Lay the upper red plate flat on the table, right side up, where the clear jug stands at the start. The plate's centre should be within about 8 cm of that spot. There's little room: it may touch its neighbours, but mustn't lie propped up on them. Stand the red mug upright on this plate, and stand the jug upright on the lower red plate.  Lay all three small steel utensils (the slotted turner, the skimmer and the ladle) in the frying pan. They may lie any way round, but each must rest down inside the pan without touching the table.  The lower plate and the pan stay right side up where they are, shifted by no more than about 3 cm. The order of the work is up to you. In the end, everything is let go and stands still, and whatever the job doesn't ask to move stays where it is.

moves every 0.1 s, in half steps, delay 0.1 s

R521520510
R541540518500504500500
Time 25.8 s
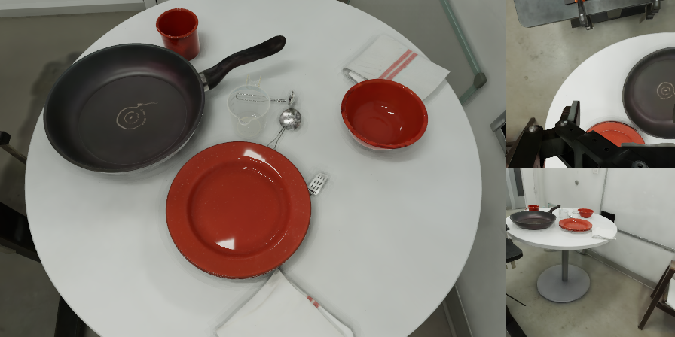C563 R408544317490599490511511599088e296467323

R545542521
R556554527502512498490
R563558532504520499490
R573562536507526497492
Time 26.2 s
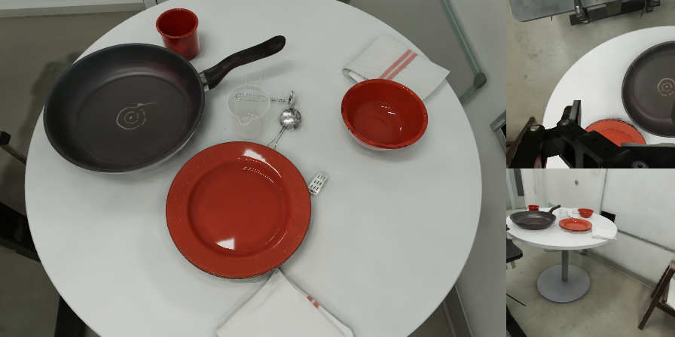C563 R414550319490599490512511599082e301465324

R558548529507522497500
R562548530507522497491
R567546531507524497491
R576550537507528495493
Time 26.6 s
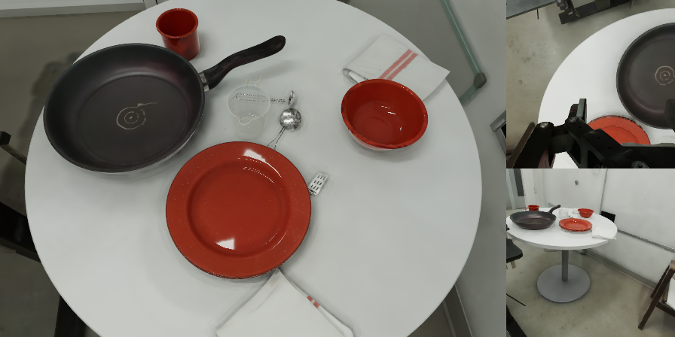C563 R421559322490599493522509597073e311463324

R563538530505522497500
R568544529505524497491
R572546530505524497491
R579552533507528495491
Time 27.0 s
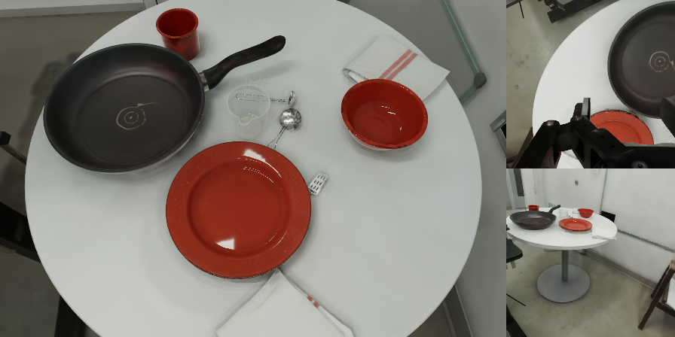C563 R429566326491599495532508595065e320462324

R564542526507522497500
R568546527507524497492
R572548528507526497492
R579554533507528495492
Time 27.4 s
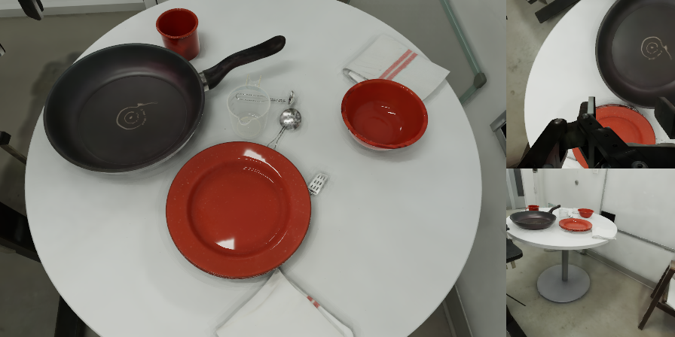C563 R437574330493600498541505591057e330462324

R566542527505522497500
R568546529505524497491
R572548530505526497491
R582554532505528495493
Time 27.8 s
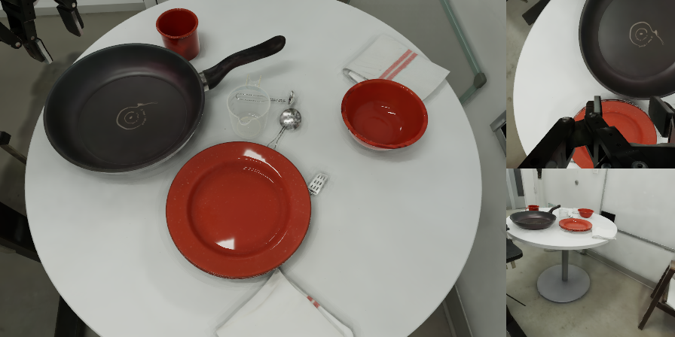C563 R445581334494600500550503586047e341464324

R566544527505522497500
R570548527505522497493
R574550528505524495493
R582556532505528495494
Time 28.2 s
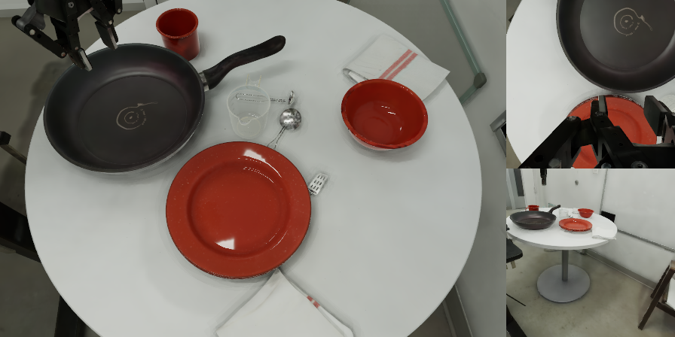C563 R453589337496600502559501581039e351467323

R566544527503522494500
R570548529503522496500
R573550532503524494500
R581556534501526494500
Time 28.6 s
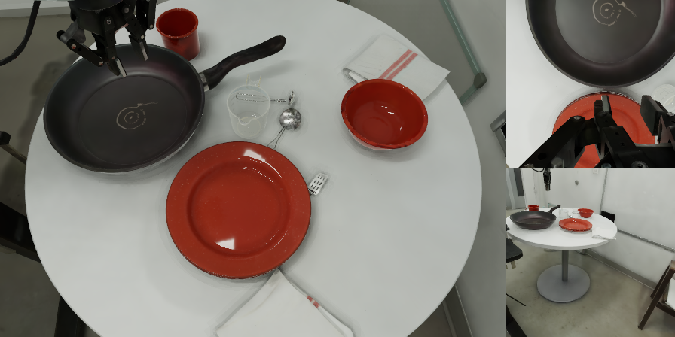C563 R461597341499600504568498574036e360471324

R568546527501520496500
R570550526499520496500
R575554524499522494500
R583558524499526494500
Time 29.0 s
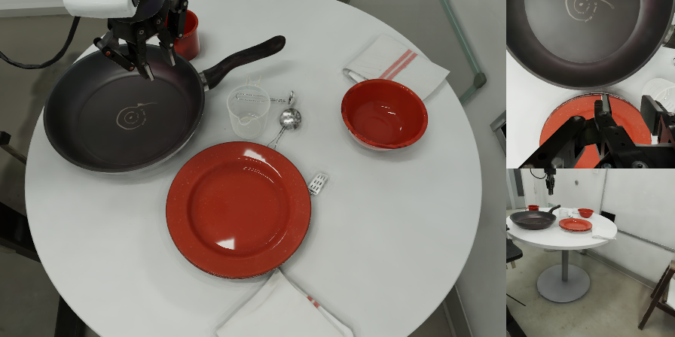C563 R469604345501600506575495566036e369476324

R570548519499520494500
R572550518497520495500
R570548517497520493500
R570544517497520493500
